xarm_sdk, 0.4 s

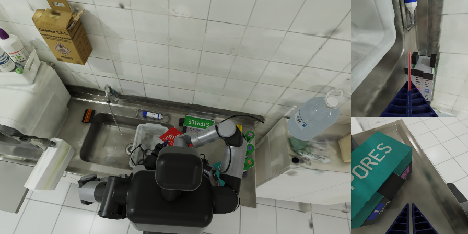R 139 -198 51, -37 -64 -67, -87 50 0, 6. L 347 47 58, 88 -34 -33, 30 -14 94, 3. Camera -109 -14 1239, 47 1 -88, 5 -100 1
right.set_servo_cartesian([139.0, -197.8, 50.5, 179.7, -47.6, -119.7])
right.set_gripper_position(53)
left.set_servo_cartesian([346.8, 47.2, 58.0, 109.3, -0.9, 68.3])
left.set_gripper_position(24)

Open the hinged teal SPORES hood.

right.set_servo_cartesian([151.8, -226.4, 55.2, 179.6, -47.7, -119.8])
right.set_gripper_position(46)
left.set_servo_cartesian([375.5, 122.1, 87.6, 109.8, -15.9, 47.7])
left.set_gripper_position(0)
